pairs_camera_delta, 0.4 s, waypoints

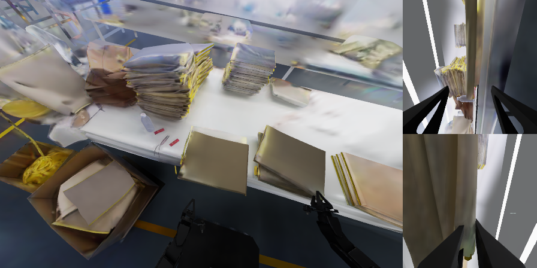R 674 347 672, 12 -84 53, 8 -53 -85, 16. L -49 385 658, 32 -80 50, -8 50 86, 75. Base. Camera 810, 9 -50 -86

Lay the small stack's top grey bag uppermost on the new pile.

R: position x=-1 y=-5 z=-9 rotation rx=+0.8 ry=-0.3 rz=-0.1 grip=-16 | L: position x=+0 y=+0 z=+0 rotation rx=-0.1 ry=-0.1 rz=+0.0 grip=+1 | base forward=+0 left=+0 turn_left=+0.0
